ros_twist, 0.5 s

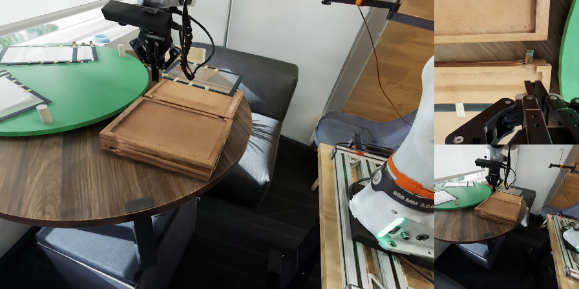R 630 -33 94, 0 0 -100, 100 6 0, 8. Camera 295 485 391, 21 -74 -65, -93 -36 12

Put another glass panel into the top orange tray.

twist: {linear: {x: 0.010, y: 0.022, z: -0.038}, angular: {x: 0.00, y: 0.00, z: 0.00}}
gripper: {position: 0.000}
